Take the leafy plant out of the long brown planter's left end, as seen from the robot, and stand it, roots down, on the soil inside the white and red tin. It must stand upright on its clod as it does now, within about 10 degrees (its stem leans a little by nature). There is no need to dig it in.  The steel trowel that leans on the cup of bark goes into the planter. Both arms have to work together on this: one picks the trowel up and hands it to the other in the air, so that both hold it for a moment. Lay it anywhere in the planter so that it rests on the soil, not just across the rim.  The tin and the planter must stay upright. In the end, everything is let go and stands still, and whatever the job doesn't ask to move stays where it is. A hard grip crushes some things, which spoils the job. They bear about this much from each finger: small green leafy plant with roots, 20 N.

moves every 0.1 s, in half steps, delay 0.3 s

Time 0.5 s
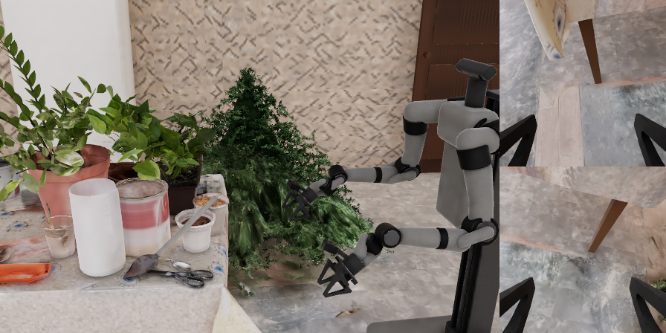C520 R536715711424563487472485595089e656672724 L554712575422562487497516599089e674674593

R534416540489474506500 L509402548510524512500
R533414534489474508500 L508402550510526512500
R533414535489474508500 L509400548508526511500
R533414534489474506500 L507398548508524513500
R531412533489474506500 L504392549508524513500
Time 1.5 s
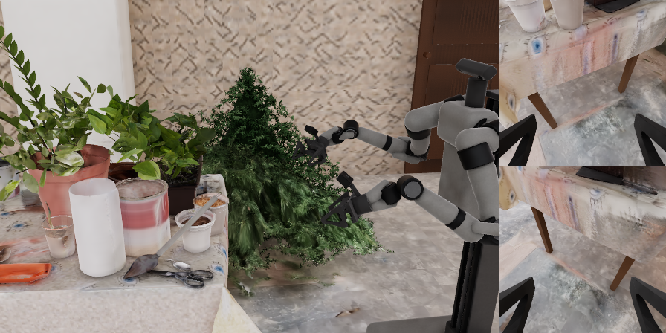C520 R550667731431542442435498576089e670662745 L558663600417543534538501592089e677668581

R523406536489476508500 L505398545508524513500
R519410531491478509500 L505400543508522513500
R515432523493484507500 L505424533506516511500
R510452514495488505500 L504444525505512509500
R505478505499494504500 L502472514501506504500e492486489
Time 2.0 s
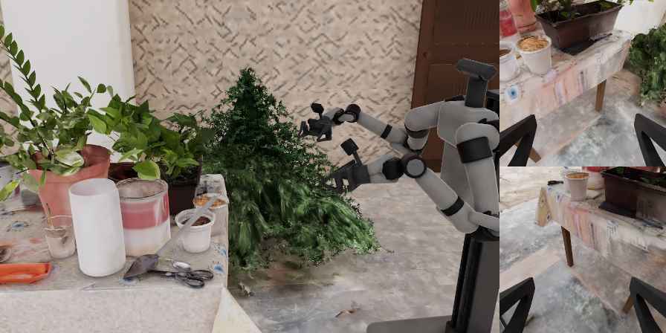C520 R557647741443530424421502561089e668656750 L559639612422531554557499582089e670663577

R500488502 L501486506e498490490
R500494500 L498496500
R500496500
R498496498
R500496498
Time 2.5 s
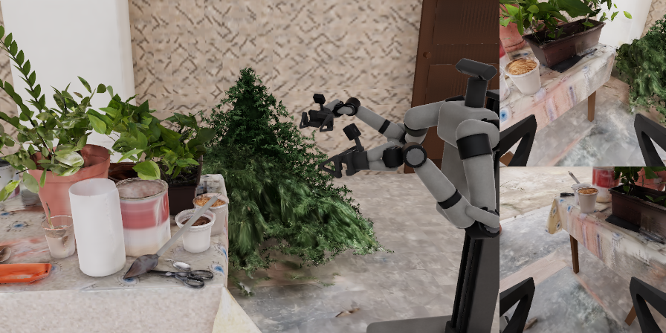C520 R559639744447525419417501555089e665653752 L560629616425527561563499578089e666660575

hold
hold
hold
hold
hold
B505498503
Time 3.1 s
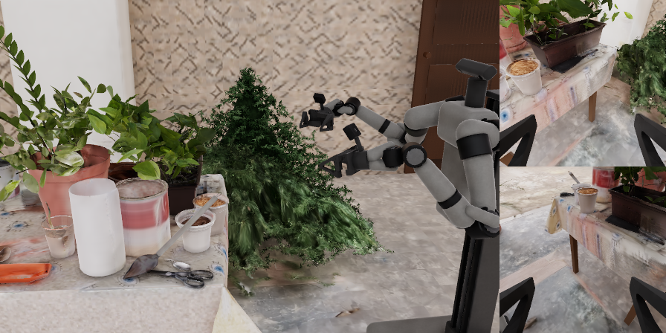C520 R559639744447525419417501555089e665653752 L560629616425526561563500578089e666660575

B510497505
B514496507
B518495507
B519494508
B519494508
B519494508
B519494508
B519494508
